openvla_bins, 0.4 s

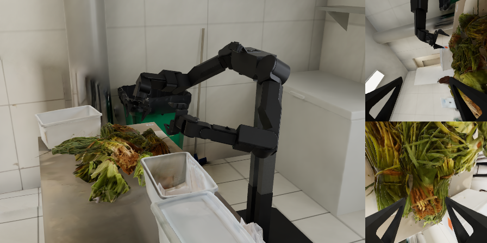R -255 -22 2031, -28 96 -1, -85 -25 -46, 84. L -64 -33 1729, -61 -35 71, -20 93 29, 99. Camera 833, 0 -94 -34

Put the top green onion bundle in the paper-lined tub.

128 129 128 128 128 128 214 122 120 130 98 140 147 253
